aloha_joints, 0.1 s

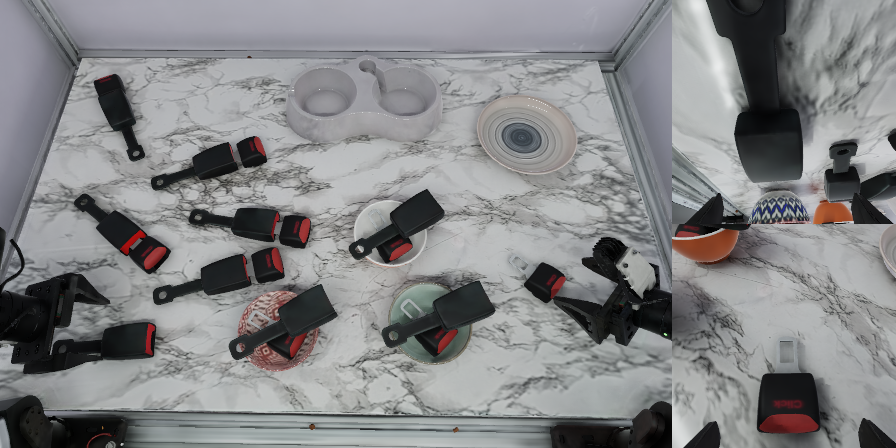R joints -21 61 17 -20 -50 -57, 227 -352 68, 55 61 -57, 74 -67 0, 80. L joints 11 62 33 -61 27 -83, 151 348 71, 8 -45 -89, 100 7 6, 77. Camera 1 -6 720, 44 2 -90, 1 -100 -1
[0.184, 1.086, 0.574, -1.068, 0.479, -1.456, 0.82, -0.375, 1.072, 0.304, -0.345, -0.871, -0.995, 0.84]

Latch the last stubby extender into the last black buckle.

[0.180, 1.091, 0.576, -1.106, 0.453, -1.485, 0.83, -0.375, 1.072, 0.304, -0.345, -0.871, -0.995, 0.85]
